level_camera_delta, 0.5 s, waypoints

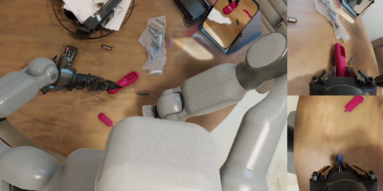R 33 1331 219, -18 98 -4, -14 1 99, 10. L -98 1317 367, 85 53 1, 46 -73 -50, 30. Camera 1345, 0 97 24, 100 0 0

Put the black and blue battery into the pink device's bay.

R439471641494454511492 L500500500500500500471
